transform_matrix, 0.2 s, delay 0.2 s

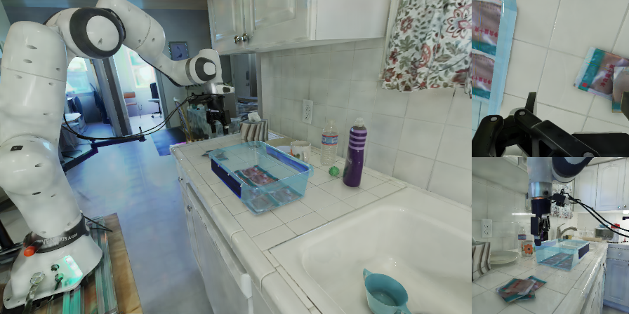R 610 193 143, -1 -12 -99, -14 98 -12, 88. Camera 156 -695 438, 47 79 -38, 84 -53 -7
matrix: -0.990 -0.139 -0.013 0.610 -0.137 0.983 -0.124 0.193 0.030 -0.121 -0.992 0.143; gripper: 0.088

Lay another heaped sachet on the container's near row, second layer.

matrix: -0.987 -0.162 -0.024 0.626 -0.160 0.984 -0.078 0.249 0.036 -0.073 -0.997 0.103
